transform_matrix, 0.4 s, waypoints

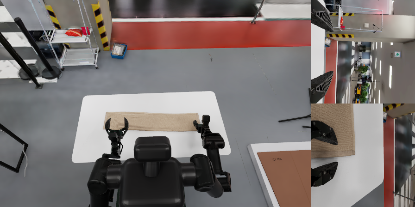R 517 -398 27, 78 -4 -62, -5 -100 1, 47. L 465 229 227, 100 3 7, 3 -100 4, 95. Camera -180 4 1374, 54 -3 -84, -3 -100 2
right matrix: 0.619 -0.053 0.784 0.517 -0.028 -0.999 -0.045 -0.398 0.785 0.005 -0.620 0.027; gripper: 0.047
left matrix: -0.073 0.027 0.997 0.465 0.033 -0.999 0.029 0.229 0.997 0.035 0.072 0.227; gripper: 0.095

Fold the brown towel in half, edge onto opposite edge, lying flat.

right matrix: 0.621 -0.053 0.782 0.519 -0.029 -0.999 -0.045 -0.395 0.784 0.005 -0.621 0.011; gripper: 0.045
